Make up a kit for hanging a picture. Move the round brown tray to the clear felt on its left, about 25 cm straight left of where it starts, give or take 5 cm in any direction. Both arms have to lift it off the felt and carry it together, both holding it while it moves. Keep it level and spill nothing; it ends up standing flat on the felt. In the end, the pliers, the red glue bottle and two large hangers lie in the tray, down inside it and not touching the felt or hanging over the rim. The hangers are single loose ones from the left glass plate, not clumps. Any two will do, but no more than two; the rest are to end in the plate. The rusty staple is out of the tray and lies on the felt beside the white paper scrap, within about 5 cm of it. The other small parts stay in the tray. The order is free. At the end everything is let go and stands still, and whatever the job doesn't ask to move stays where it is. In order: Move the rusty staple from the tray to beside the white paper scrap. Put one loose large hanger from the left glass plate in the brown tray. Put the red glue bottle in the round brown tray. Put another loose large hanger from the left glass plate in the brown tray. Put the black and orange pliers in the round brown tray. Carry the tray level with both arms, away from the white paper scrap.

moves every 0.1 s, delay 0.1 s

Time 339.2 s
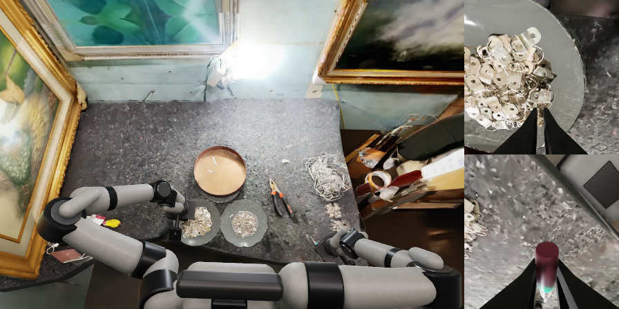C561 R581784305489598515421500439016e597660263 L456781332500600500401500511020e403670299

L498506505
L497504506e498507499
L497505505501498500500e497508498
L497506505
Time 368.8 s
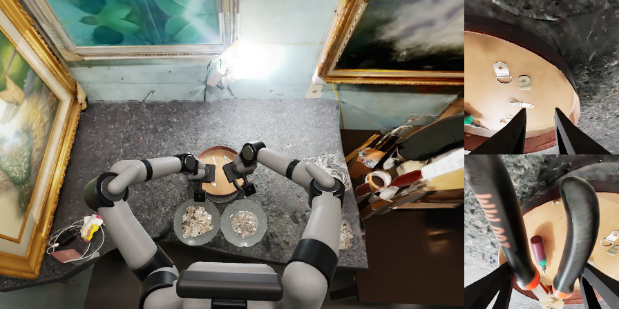C561 R502776378491598520409500457056e558684319 L468780377500596527400499504025e421675316

R472500510500496501490 L466497510504500499500
R472500509500496501490 L465496512504499500500
R471500509500496501490 L466497511504500500500
R473504508500496501490 L469496512504500499500
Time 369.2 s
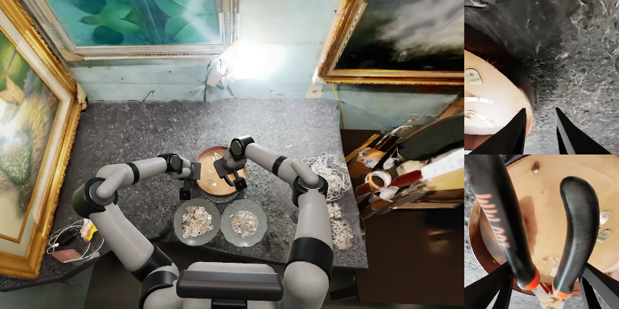C561 R493776383490597520412501453056e549686322 L455780380501595531400499505025e416674313

R474508507500497501490e474514503 L471496511504499499500e496494496
R481512503 L484497507e502492501
R486516500 L496496506
R493519499 L504496505
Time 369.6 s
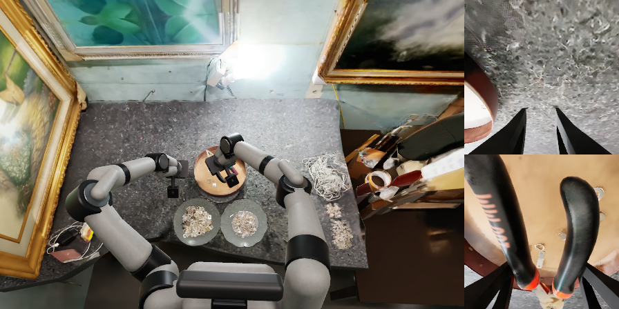C561 R487780386489597520413501451056e540690323 L447779382501594533400500503025e414673311

R495518499 L501497504
R495510499 L501498503
R494508500 L501498503
R495508502 L500499502
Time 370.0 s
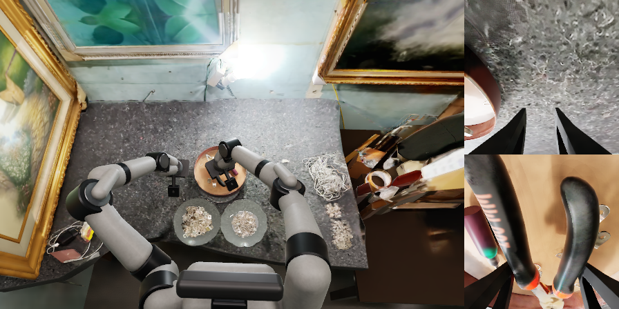C561 R486785386490598520413501451056e537694323 L447779383501594534400500503025e414673312

R496510501
R496506500 Le504496503
R496505500 Le504496503
R496504501
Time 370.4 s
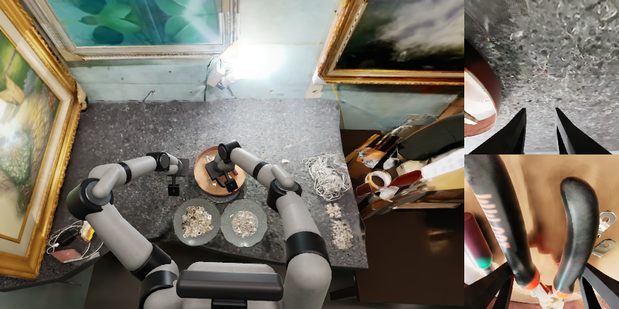C561 R486788386490598519413501451056e536695323 L447778384501594535400500504025e415672312

R496506501 L501502498
R496506500 L501502498
R496506500 L500501499
R495504500
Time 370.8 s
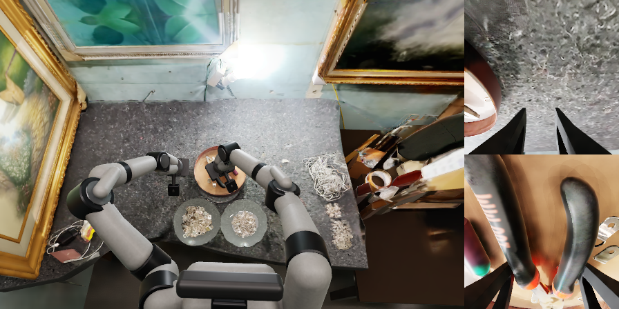C561 R486790386490598520413501451056e534696323 L448778384501594535400500504025e415672312

R496503501500499501518
R497501501500499501518
R497501499500500501515
R498502498
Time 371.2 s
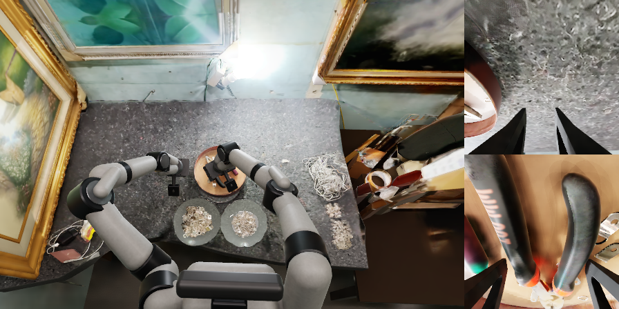C561 R486790387489597520413501450072e533696323 L448778384501594535400500504025e415672312

R498502499
R499502499
hold
hold
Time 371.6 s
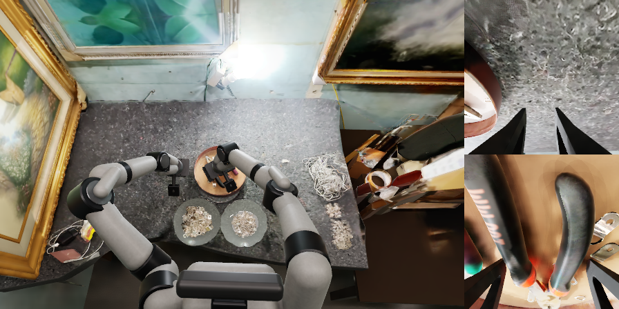C561 R485790386488597520413500450072e534696323 L448778384501594535400500504025e415672312

hold
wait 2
R500489500 L503500501
R500479500 L505500502
R504471501501504500460 L508500504
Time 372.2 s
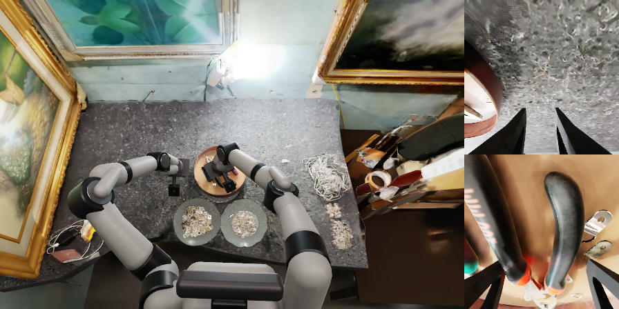C561 R483787386486597520413498451073e536695323 L448779383501594534400500504025e416672313

R512471502502509498460 L510500506
R525482501501511498469 L510501506501499501500
R533490503501511499489 L508501506
R538497502501512499500 L509501506
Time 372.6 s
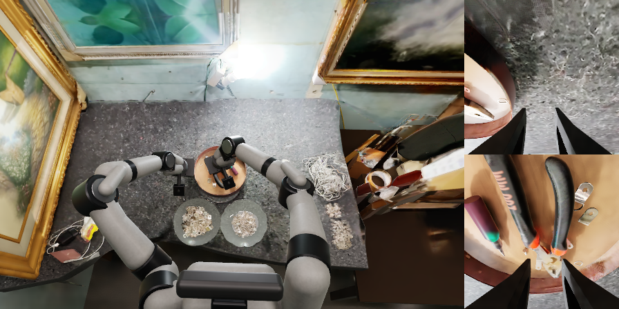C561 R489778386489597523407498464027e546691322 L454779384502594534400501504025e418672315

R538500501501513498500 L509501507
R536501500501512499500 L509501507501498501500
R533501499501511499500 L509500507
R524501499501507499500 L505500504
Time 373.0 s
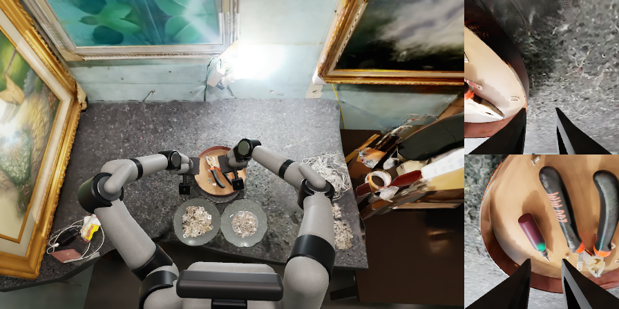C561 R503778386494596526402499481027e557689320 L459779385502594535400501503025e421673316

R519501499500505499500 L502500505
R517501499500506500500 L503500505
R515501498500506500500 L504500505e499506500
R516502498500505499500 L503500504e498506500
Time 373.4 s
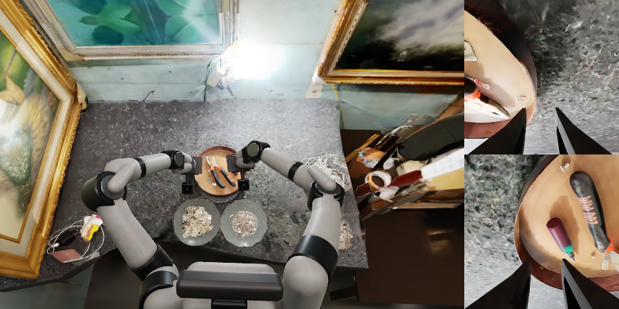C561 R509778386496596527401498490027e562688318 L461780387501594535400500502025e422674317

R511502497 L500500503
R507503497500502499500 L498500503
R505504497 L499500503
R505505497499502499500 L500500501500499501500
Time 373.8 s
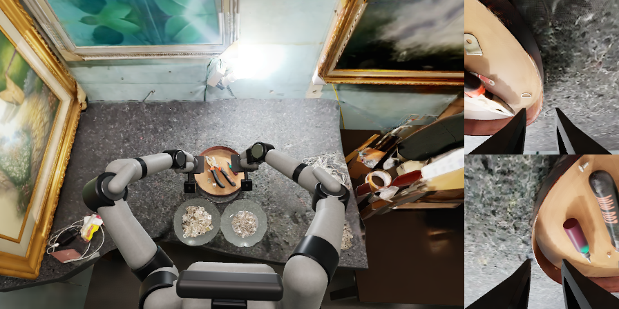C561 R512778387497596528400499493027e565688317 L461780387501593536400501502025e422675317

R506506497499503499500 L501500501
R505506497 L501500502
R506507496500502500500 L502501502
R505505496 L501500502
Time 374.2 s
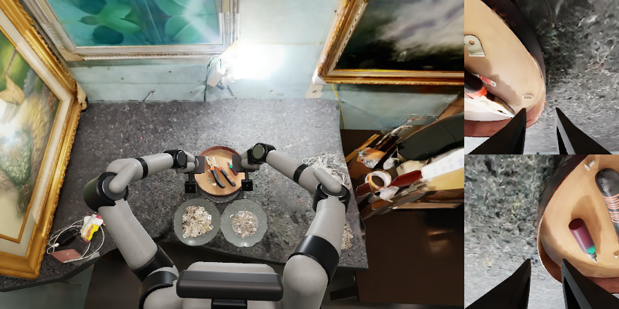C561 R514779387498596529400499497027e565688317 L463780387501594535400501502025e422675318

R503504496 L499499502
R501502497 L498499502
R500502497 L498499502
R500502497 L498499502
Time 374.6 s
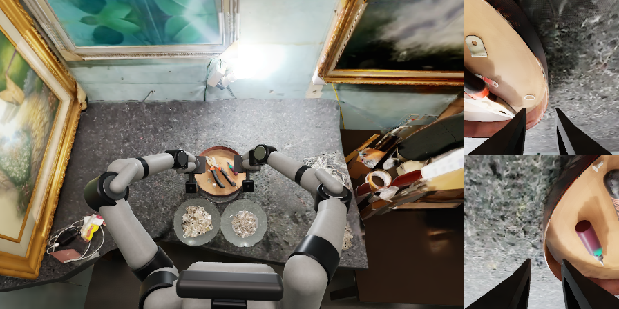C561 R515780387499596529400499498027e566689316 L463780387501594535400500502025e423675318

R500502497 L499499502
R500502497
R500501498
hold
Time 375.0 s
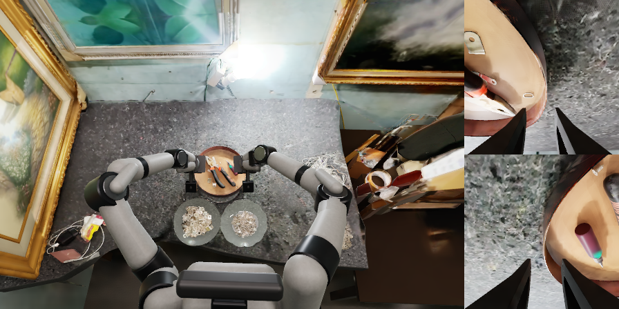C561 R515780386499596529400499497027e566689316 L462780388500593536400500501025e423676318

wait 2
R502507499 L497506500
R503512500 L495512500
R502512499 L496512498
R502510501 L498511498
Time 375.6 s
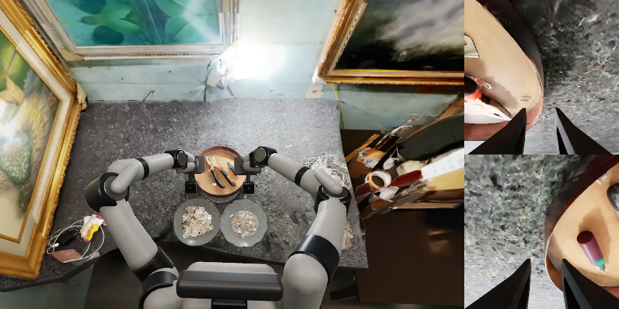C561 R517784385499596527400500498027e566690316 L461783387500594535400500501025e423677318

R500507502 L499509501
R499507503 L500508501
R499504502 L500505500
R498503502 L500504500
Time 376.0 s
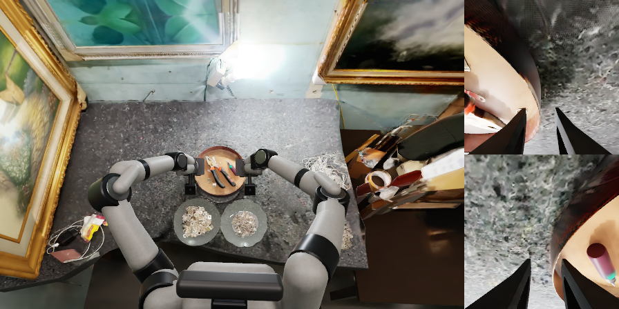C561 R517787385499596527400500498027e566692316 L461786387500594535400500501025e423679319

R498504503 L500505501
R499505503 L500507501
R499505502 L500507500
R499503503 L500505500
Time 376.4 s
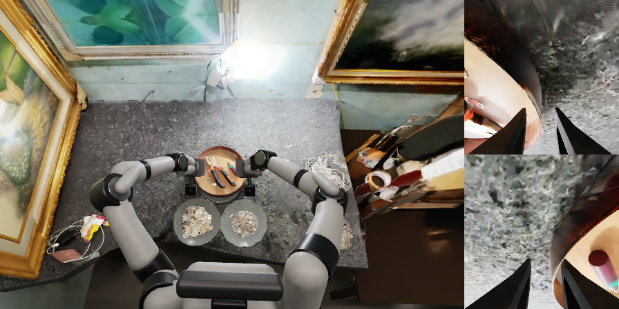C561 R517789385499596527400500498027e565693316 L461787387500594535400500501025e423680319

R498502503501501500472 L500503501501501500475
R498500503501501500472 L499501501501501500475
R499499502500500500487 L499501501501500500489
R502498503500500500495 L497501501
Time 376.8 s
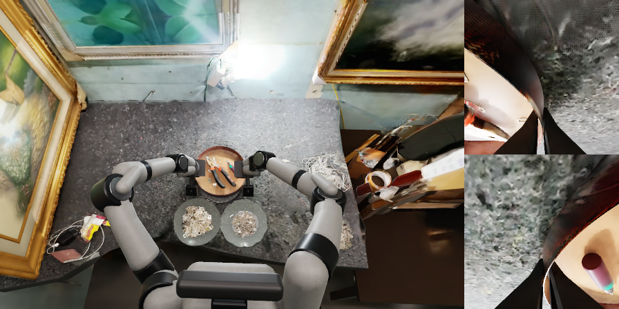C561 R515789385498596528400499498005e564694316 L462788387501594535400501501004e424681319

R503498503501500500495 L497501501
R502499502500500499495 L497501500
R501499502 L497501500
R501499502 L497501501
R503499502 L497500501
R503499502 L497501500
R502499501 L497501500
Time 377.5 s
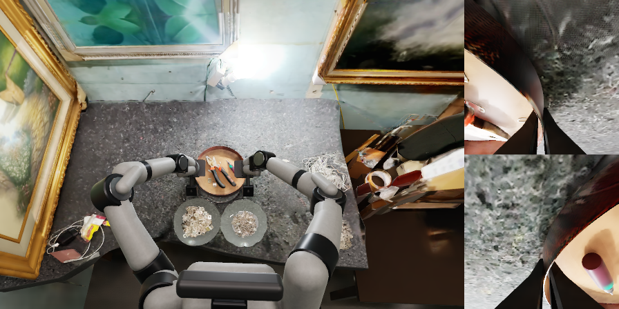C561 R515789385498596528400499498005e564694317 L462788388501593536400501501004e424681319

L498501500
L498501500
L497501500
R500491500 L497491500
R499482500 L496482500
R493477502 L487477501
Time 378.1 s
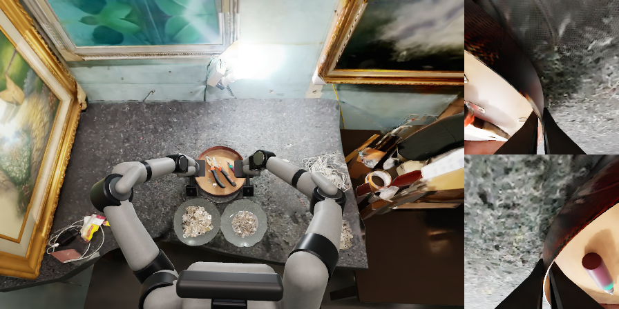C561 R515787384499597526400499498005e564693317 L462787386501593535400501501004e423680318

R486475505 L481475503
R475484503 L471484502
R468491503 L464490503
R464496502 L460495503
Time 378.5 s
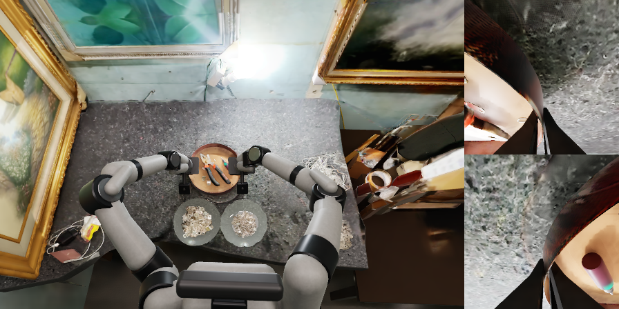C561 R506781385499596526400500497005e561691318 L452781387501593535400501501004e418676315

R463498502 L461495504
R464498503 L461494505
R464497503 L460494504
R463497502 L460494504
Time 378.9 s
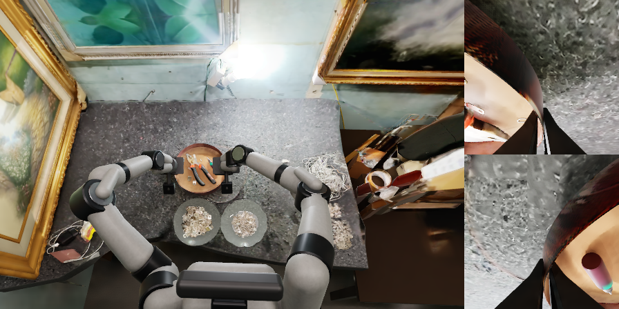C561 R491781385499597526400500497005e552694321 L438781387501594535400501502004e414676312

R463498502 L460494504
R463498502 L460494504
R463497503 L460494505e498498499
R463497503 L460494505e500499500
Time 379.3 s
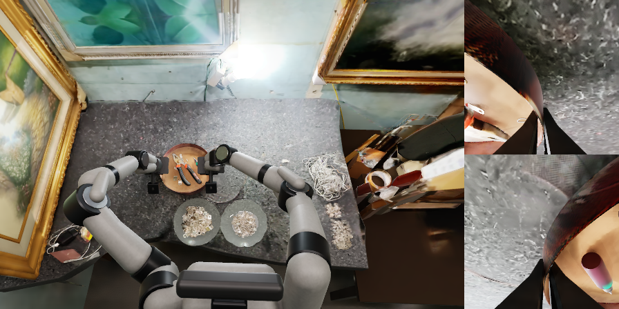C561 R477781385498597526400499498005e540696322 L423782387502594535400502501004e411677310

R464498503 L461494505
R465498502 L462494505
R465499500 L462496503
R478499499 L475497501
